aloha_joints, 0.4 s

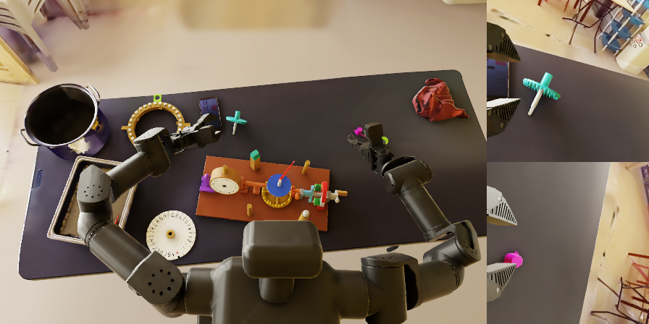R joints -21 -57 30 -93 -56 34 -6, 598 -366 78, 74 11 -67, 26 -96 12, 51. L joints -83 55 -108 -87 32 8 -9, 621 185 124, 66 -44 -62, -75 -25 -62, 49. Camera -47 52 1351, 39 2 -92, 1 -100 -2
[-1.446, 0.957, -1.877, -1.521, 0.560, 0.134, -0.154, 0.46, -0.360, -0.988, 0.525, -1.625, -0.979, 0.587, -0.113, 0.47]

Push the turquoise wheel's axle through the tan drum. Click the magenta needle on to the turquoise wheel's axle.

[-1.283, 0.857, -1.643, -1.551, 0.954, 0.402, 0.136, 0.46, -0.408, -0.898, 0.450, -1.423, -0.990, 0.628, -0.015, 0.48]
